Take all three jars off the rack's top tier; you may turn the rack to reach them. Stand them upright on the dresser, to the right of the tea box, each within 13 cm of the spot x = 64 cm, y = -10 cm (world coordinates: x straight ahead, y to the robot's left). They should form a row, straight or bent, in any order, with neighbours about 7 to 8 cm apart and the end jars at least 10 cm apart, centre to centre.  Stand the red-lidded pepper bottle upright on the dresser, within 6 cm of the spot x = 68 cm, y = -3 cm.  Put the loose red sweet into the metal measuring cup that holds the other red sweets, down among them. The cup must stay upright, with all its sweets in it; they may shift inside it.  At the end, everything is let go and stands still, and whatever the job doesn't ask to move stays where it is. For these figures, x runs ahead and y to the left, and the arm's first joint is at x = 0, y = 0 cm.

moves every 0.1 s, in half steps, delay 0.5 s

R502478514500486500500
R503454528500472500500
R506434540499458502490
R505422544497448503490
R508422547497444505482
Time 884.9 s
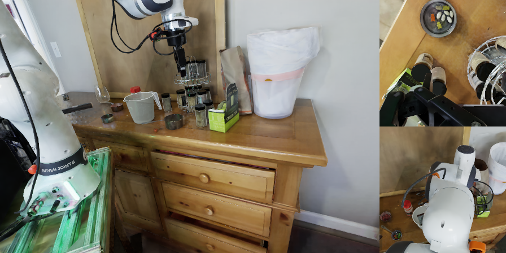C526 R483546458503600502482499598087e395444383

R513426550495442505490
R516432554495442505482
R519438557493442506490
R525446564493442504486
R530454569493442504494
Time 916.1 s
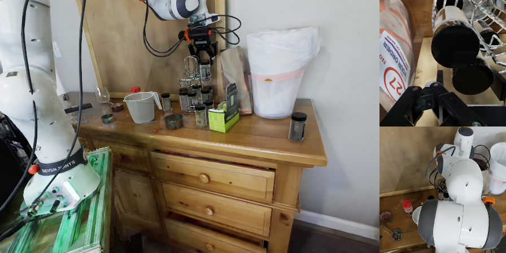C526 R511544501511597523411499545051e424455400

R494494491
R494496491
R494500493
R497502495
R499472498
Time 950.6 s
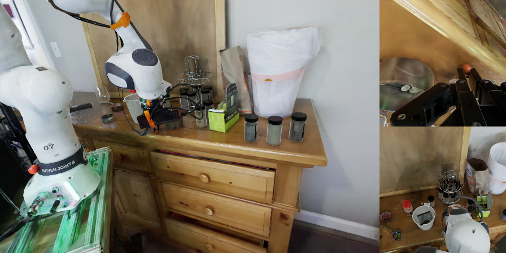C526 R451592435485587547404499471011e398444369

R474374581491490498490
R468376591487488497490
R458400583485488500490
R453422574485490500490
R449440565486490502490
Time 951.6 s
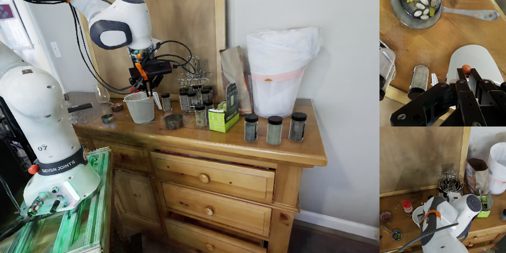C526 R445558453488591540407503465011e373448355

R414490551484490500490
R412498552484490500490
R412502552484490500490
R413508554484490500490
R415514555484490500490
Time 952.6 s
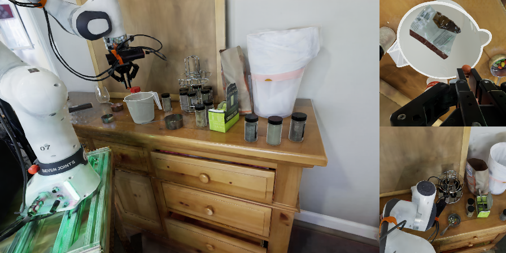C526 R416554473491596526411504454011e371448359

R435538583485490500490
R443542589485492500490
R450546592486492502490
R457550596486492502490
R459554597486492502490
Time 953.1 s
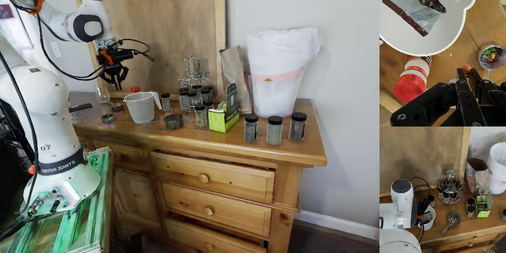C526 R402558482493598517415503448011e374446368

R462556599486492504490
R457558596486494504490
R454558593486494504490
R452554585486496504490
R458544567489496505490
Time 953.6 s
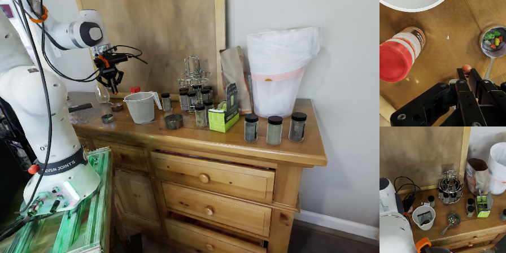C526 R393566495498599510418505443011e384445384

R462538553489498505490
R473532540488498503490
R479526532490500501490
R482524527489500499490
R485520522489500499490
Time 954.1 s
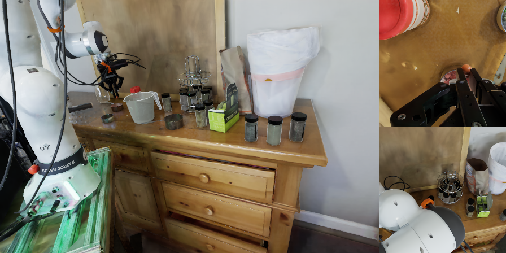C526 R386576510500600506421503438011e398449404

R489518520489500499490
R491514519490500501490
R492514517492500500490
R494514516491500498490
R495512514491500498490
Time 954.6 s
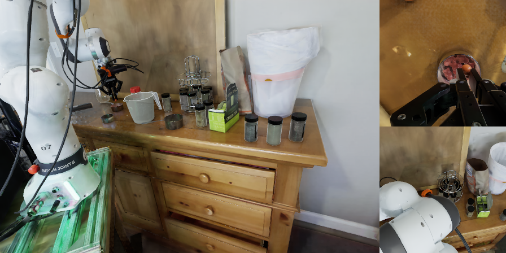C526 R382581514500600504422502437011e403453412

R496508509491502498490
R500506506492502500490
R503502503492502500490
R505502503493500498490
R502500501493500498490
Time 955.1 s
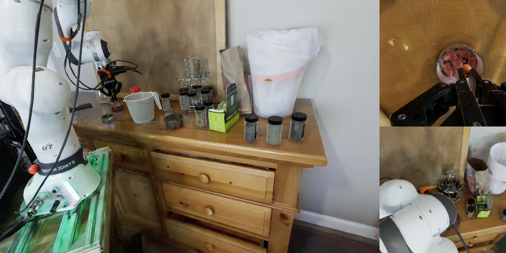C526 R380583517500600503423502436011e404456416

R502500501493500498490
R501502502494502500490
hold
hold
hold
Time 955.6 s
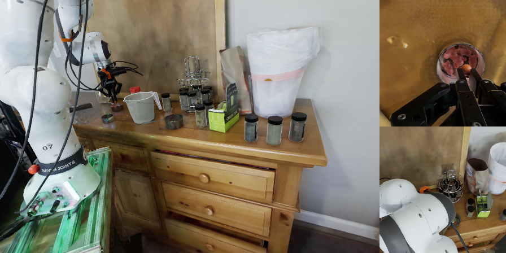C526 R380583517500600502423501437011e404457418

hold
hold
hold
hold
hold
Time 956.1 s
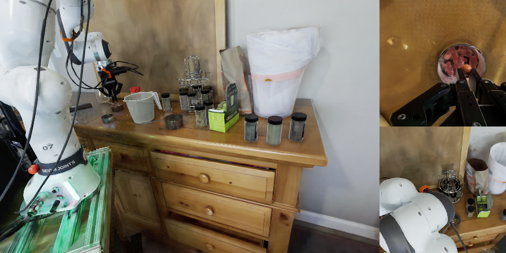C526 R380584518500600499422499437011e404458419

hold
R499504504
R496512509
R496524509
R496534507
R496530507
R496522509
R495512512503500503514
R495506512505500503509
R495504512505500503509
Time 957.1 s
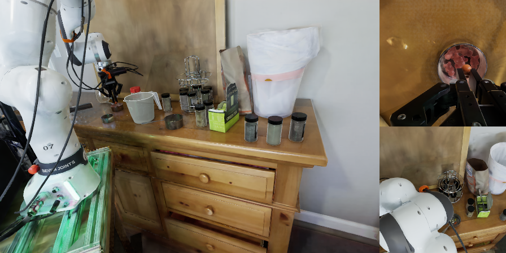C526 R380586518501600498422500437011e405458420

R494504508
R497504505
R499504502
hold
hold
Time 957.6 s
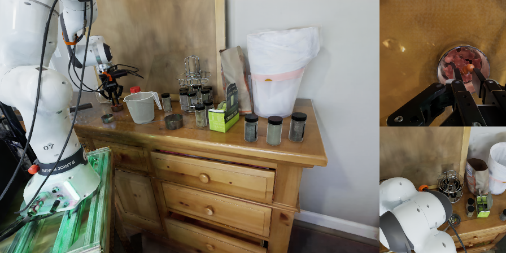C526 R379588519501600499422500437020e405460422

hold
hold
R499468498
R499438498
R524408490505510505500
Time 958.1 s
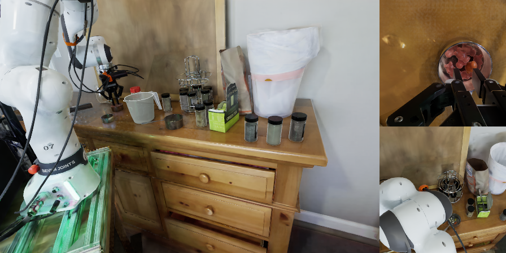C526 R379589519500600500422500437020e405459422

R547388475508522508500
R570382459513532511520
R583388447518538512520
R586396440521540511535
R585406436523540510525
R586414432525540508532
R589420431526542506523
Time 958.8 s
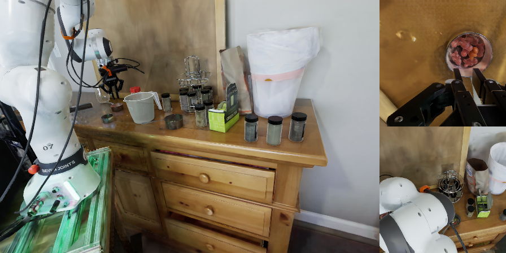C526 R385574522496600507414500448028e402454413

R593440430525540502514
R589460431523536500500
R580476434520530499500
R552490447512518499500
R540508456510514499500
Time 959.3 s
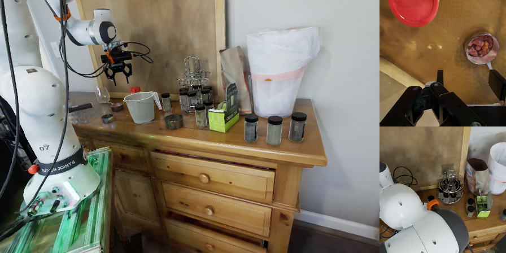C526 R399558517491597523404498472070e395446396

R530520465508512500500
R527528468508510500500
R525530471508508500500
R522524474506506498500
R521520476506506498500
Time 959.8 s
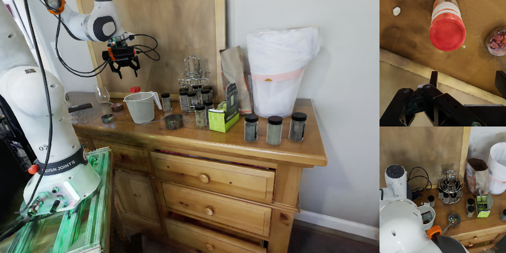C526 R412552510497594535400500491074e386444385

R519518478504506499500
R517518479504506501500
R517518479504506501500
R516516481
R512512484
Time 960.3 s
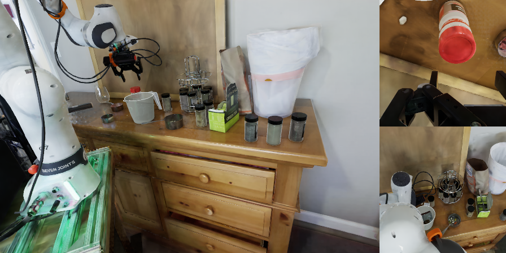C526 R415556508499592540400500498074e386444384

R509508487
R505506488
R505506488
R506506490
R506504492
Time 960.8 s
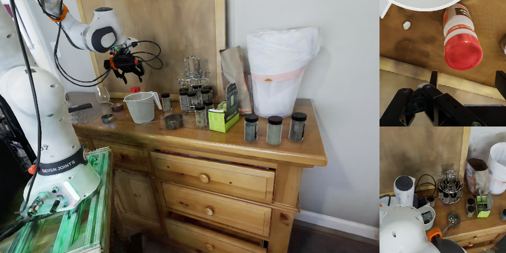C526 R417558506501591542400500502074e386444384

R505500495
R503498497
R501496498
hold
hold
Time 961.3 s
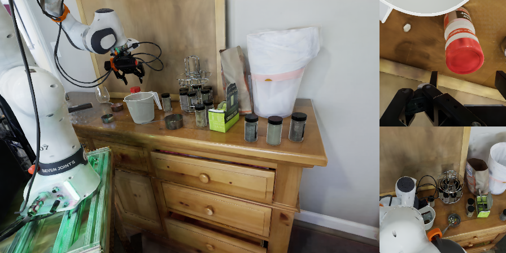C526 R417559505500591542400499501074e386444384

hold
hold
hold
hold
hold
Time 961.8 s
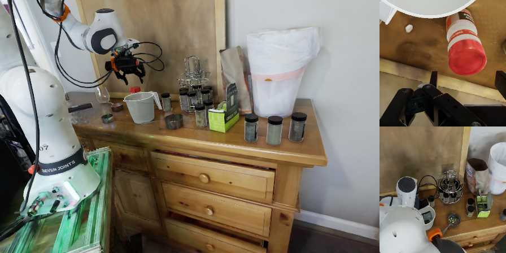C526 R418559505500591542400500501074e386444383

hold
R498522499
R495544495
R495564497
R499578502
R500562508
R501542512
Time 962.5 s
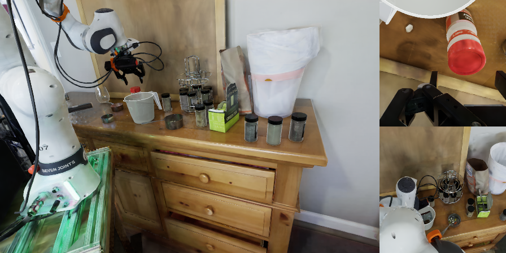C526 R418559505501591542400500501074e386444384

R502518514
R500502515
R500496515502498499460
R500494515502498499460
R499496513502498499460
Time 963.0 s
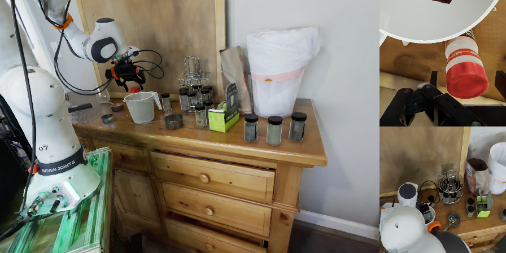C526 R417569502501591541400500502074e389444387

R499496513502498499460
R499498511502498499460
R501498510502498499460
R498500509500500500460
R498500507
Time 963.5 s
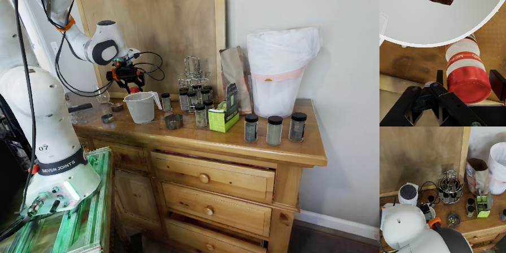C526 R417570503501591542400500502052e390445389

R499502504
hold
hold
R502470499
R502440499
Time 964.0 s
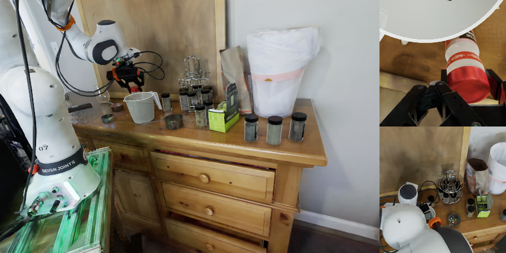C526 R417569504501591542400500501052e390445389

R508400498
R514368490
R512390484
R507426480
R500468477
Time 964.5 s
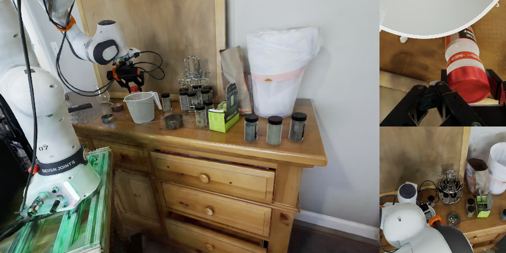C526 R417568506501590543400500501052e389445388

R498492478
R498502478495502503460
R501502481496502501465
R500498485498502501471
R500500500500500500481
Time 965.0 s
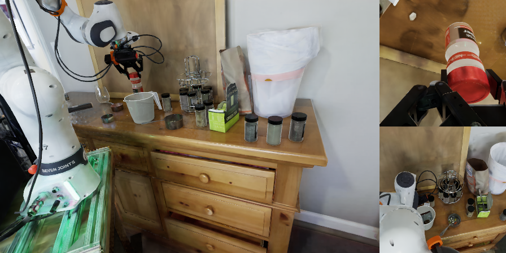C526 R419551507501590544400501501045e383444381

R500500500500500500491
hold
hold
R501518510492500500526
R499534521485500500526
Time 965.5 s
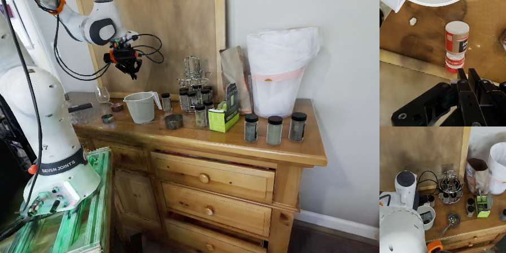C526 R419551505501591542400500502000e382444379

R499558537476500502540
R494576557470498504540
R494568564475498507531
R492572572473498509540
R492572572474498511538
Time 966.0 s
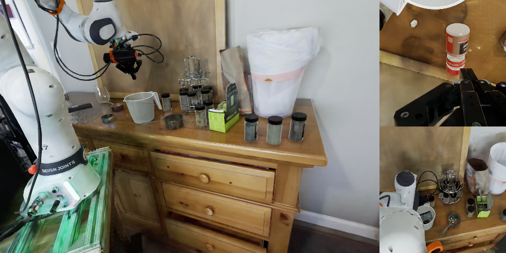C526 R420553504502592539400501502012e384444381

R490568571474500511529
R488552563482500511519
R483546560486498510510
R481540553488498509500
R477536547487498507500
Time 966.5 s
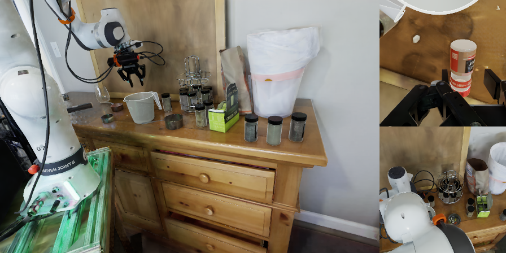C526 R420564508505598520400504501059e395446393

R479534545489498507500
R480532542491498506500
R479530539491498506500
R481530536491498504500
R481528536493498504500
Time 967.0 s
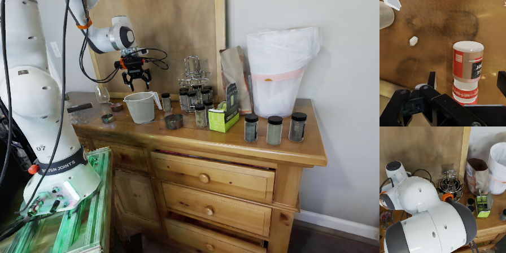C526 R421572513502600508400502502078e407450404

R478528535493496504500
R479524532495496505500
R478518528497498505500
R480514526
R481512523
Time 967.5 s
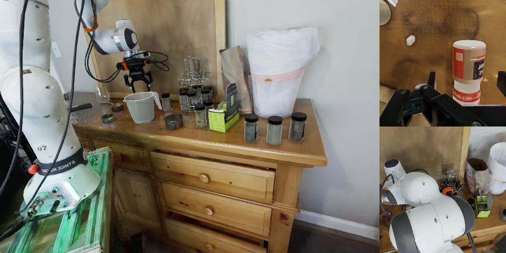C526 R421576516502600502400502502078e411454410

R479512522
R479512522
R482512517
R489510513
R496504507
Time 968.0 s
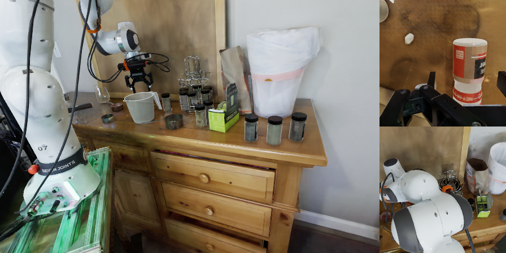C526 R421577517502600500400502502078e413456413

hold
hold
R501496498
R499498496
R499498496
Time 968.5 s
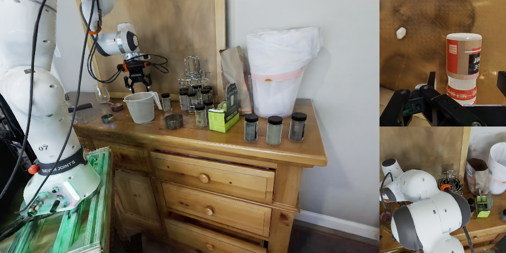C526 R419579520500600500400500501078e413457415

R499498496
R499498496
R499498496
R499498496
R499498496
R498522494
R496546491
R496568493
R498582499
R498574507
R499560511
R499538513507500502500
R499522513506500500500
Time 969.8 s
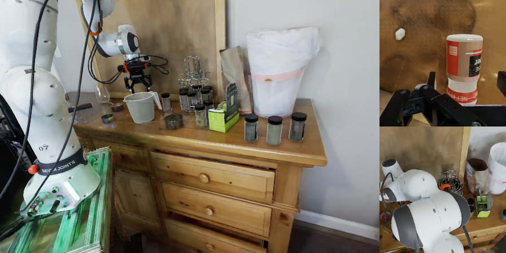C526 R419583518501600498400501500078e414459417

R499512513506500500460
R499508513506500500460
R499508513506500500460
R499508511506500500460
R500508506504500501460
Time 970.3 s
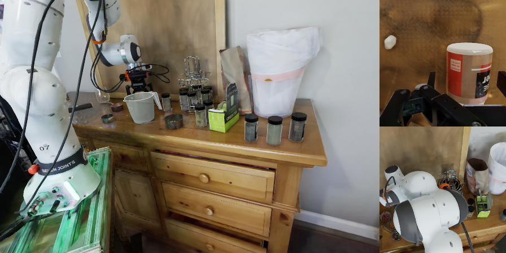C526 R419591518500600497400500500078e416461420

R499510504502500499460
R501510502500500500460
R500510500500502500460
R500510500
R500510500
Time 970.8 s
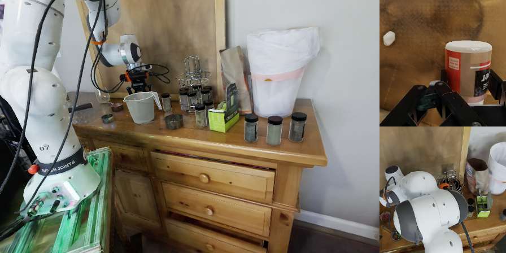C526 R418591519500600500400500500052e416461420

R499510498
R499510498
R499490498
R499468498
R501460489501484502490
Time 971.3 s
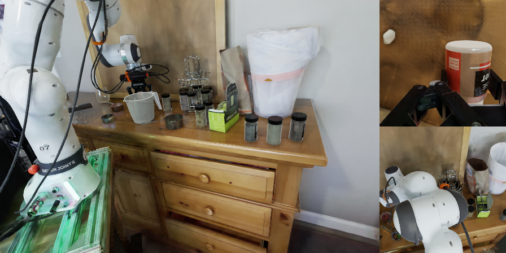C526 R419591519500600500400500500052e416461419

R504454482501470502490
R507454471499456502490
R506458461499450502490
R507464455497446503490
R504470451497444503490
R502474454499442502490
R501476458499442504490
R502478462499442504490e502478460
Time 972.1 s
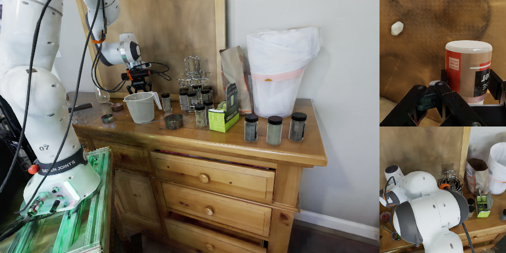C526 R420588518501600501401501484052e416460418

R503482464499444504490
R505486470501444502490
R507492473500444500490
R507498478502446499490
R505502480502450499490
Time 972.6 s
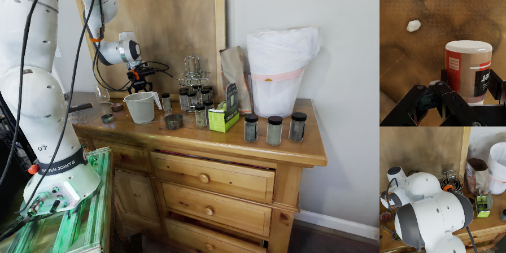C526 R421588512501600500413501451052e416457414

R505506486502456499490
R504508491500460500490
R503506495500472500490
R501506498500482500490
R501506498499490502490
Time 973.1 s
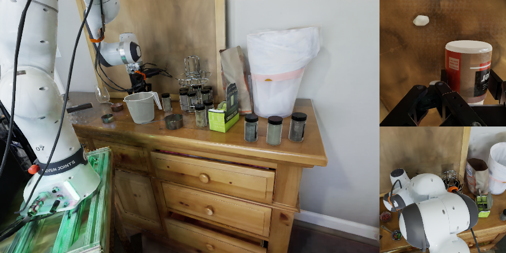C526 R421590508500600500435500424052e418457412

R501506496499492502490
R501506496499492504526
R501506496499494504526
R501506496499494504526
R501504498499494502519
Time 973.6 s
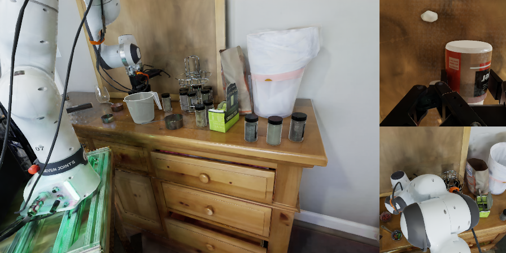C526 R422591508501600501444501417052e418457411

R504496501501496502510
R503492503
R501490504
R499492502
R501494502
